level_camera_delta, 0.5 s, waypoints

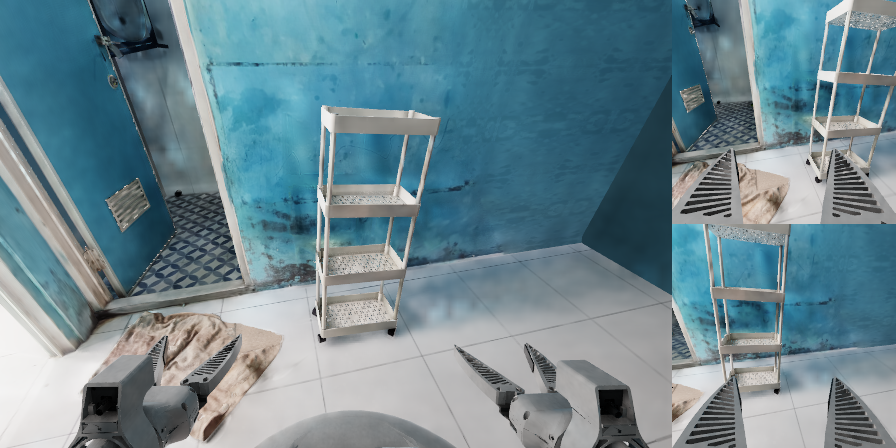R 276 454 298, -3 38 93, 100 1 3, 118. L -245 425 302, -3 32 95, 100 2 2, 119. Base. Camera 989, -1 52 85, 100 2 0

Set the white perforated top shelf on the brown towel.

R500500500500500500499 L500500500500500500499 B523508478
